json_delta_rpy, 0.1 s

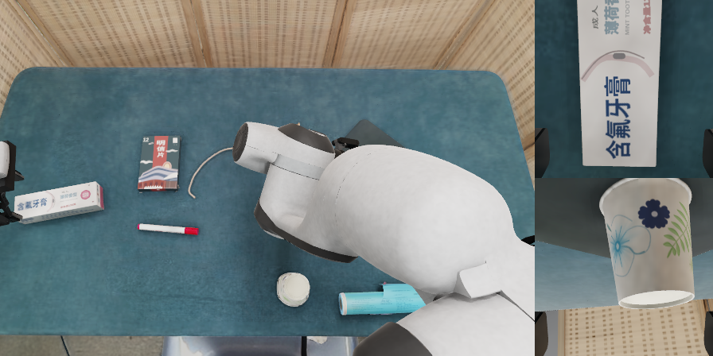R 524 -237 110, 4 -82 -56, 100 0 7, 85. L 460 525 106, -1 0 -100, -97 -23 1, 85. Camera 233 -21 857, 36 1 -93, 3 -100 0

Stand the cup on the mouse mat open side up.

{"right": {"position": {"x": 1.7, "y": 1.0, "z": -0.1}, "rotation": {"roll": -0.2, "pitch": 0.8, "yaw": 1.1}}}
